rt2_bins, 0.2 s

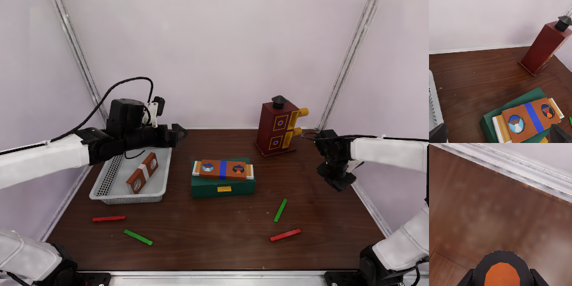R 302 -428 80, 26 -41 -87, -90 -43 -6, 47. L 356 143 266, 74 -52 -42, -43 -85 29, 94. Camera -176 10 659, 77 0 -63, 0 -100 0

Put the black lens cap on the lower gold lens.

0 131 136 130 155 140 124 136 128 128 128 128 128 128 0
